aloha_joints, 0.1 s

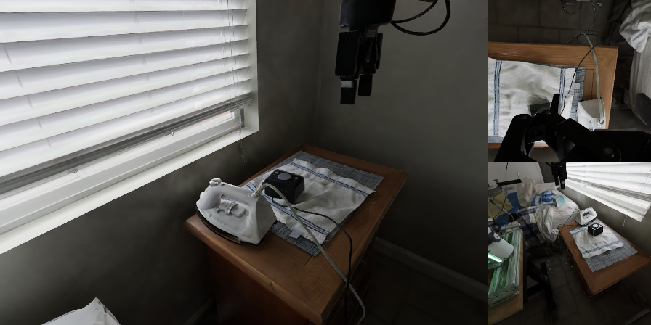R joints 2 -8 8 -135 7 123 4, 454 96 356, -8 8 -99, -2 100 8, 87. Camera 317 550 482, 58 -65 -48, -76 -65 -5
[0.032, -0.133, 0.133, -2.360, 0.116, 2.152, 0.073, 1.00]

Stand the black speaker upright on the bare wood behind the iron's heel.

[-0.001, 0.099, 0.103, -2.206, 0.041, 2.239, 0.018, 1.00]
